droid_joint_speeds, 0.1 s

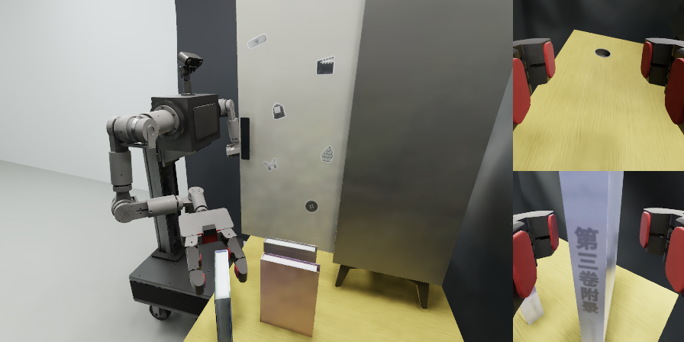R joints 89 -82 42 93 -75 -100 -85, 509 -634 184, 59 -79 -17, -80 -60 0, 106. L joints -94 -81 149 -108 53 67 -76, 765 249 191, 94 -4 -34, 0 -99 12, 106. Torso joints 578. Base. Head 0 34. Camera 754 -1134 707, -26 90 -34, 96 28 0

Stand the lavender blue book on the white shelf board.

[0.01, 0.01, 0.01, 0.01, 0.03, 0.04, 0.01, 0.00, 0.00, 0.00, 0.00, 0.00, 0.00, 0.00, 0.00, 0.00, 0.000, 0.000, 0.000, 0.00, 0.00, 0.00]
